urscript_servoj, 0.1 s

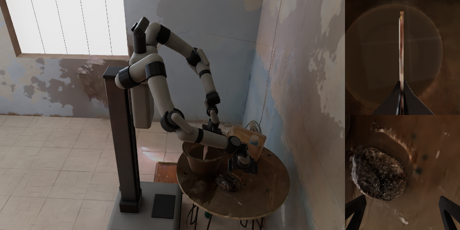R joints -31 40 -35 -70 -17 4 -68, 546 -272 105, 1 28 -96, 100 -4 0, 88. L joints -58 4 -84 -80 35 52 -36, 380 -118 147, -22 -25 -94, -97 4 22, 3. Torso joints 709. Base. Camera 303 -1325 1150, -7 82 -56, 100 9 0
servoj([-0.5495, 0.7050, -0.6177, -1.2142, -0.3038, 0.0635, -1.1805]) # right
rq_move(5) # right
servoj([-1.0063, 0.0716, -1.4692, -1.3974, 0.6093, 0.9042, -0.6331]) # left
rq_move(248) # left
set_torso([0.709])
set_base([0.000, 0.000, 0.0000])

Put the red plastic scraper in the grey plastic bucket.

servoj([-0.5448, 0.7047, -0.6180, -1.2330, -0.2714, 0.1606, -1.1502]) # right
rq_move(1) # right
servoj([-0.9427, 0.0437, -1.4696, -1.3209, 0.5368, 0.8775, -0.6971]) # left
rq_move(255) # left
set_base([0.000, 0.000, -0.0006])
